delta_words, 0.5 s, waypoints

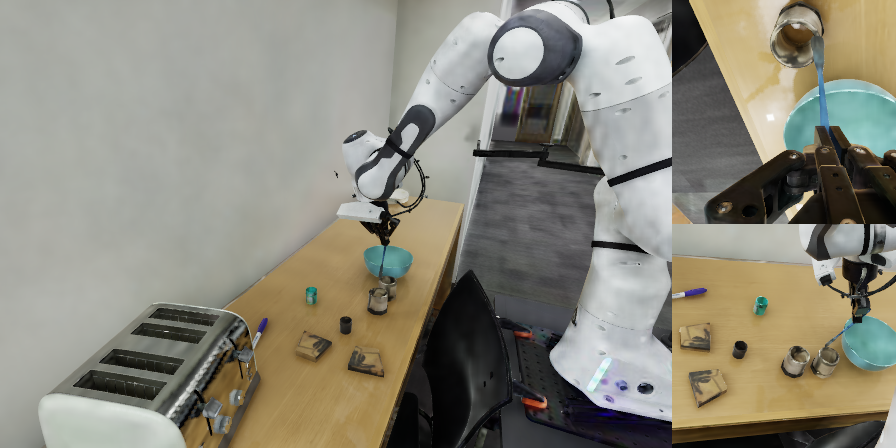R 159 438 982, 32 93 19, -78 14 61, 7. Camera 607, 1 37 93, 100 -2 0

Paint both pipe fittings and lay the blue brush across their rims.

R right 14 up 15 near 51 tipaway 17 ccw 9 tipleft 1 close 7
